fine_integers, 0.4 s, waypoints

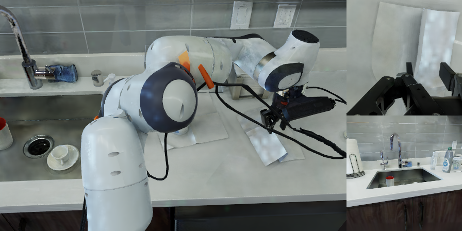R 357 -556 79, -1 -2 -100, 2 100 -2, 44. Camera -201 -6 862, 66 -23 -72, -33 -94 0
35734,-55628,7943,-342,-31334,245,4384

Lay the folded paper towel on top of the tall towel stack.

36292,-55911,4301,-864,-31409,-52,4440
